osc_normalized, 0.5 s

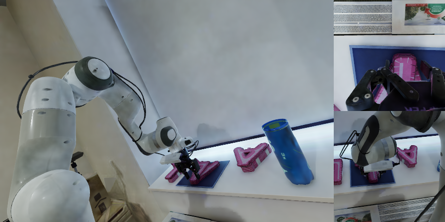R 510 179 33, 0 0 -100, -11 99 0, 67. Camera 39 -464 421, 63 78 -2, 69 -57 -45

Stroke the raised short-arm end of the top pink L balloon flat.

[0.146, 0.050, 0.189, 0.002, -0.003, 0.000, 0.41]
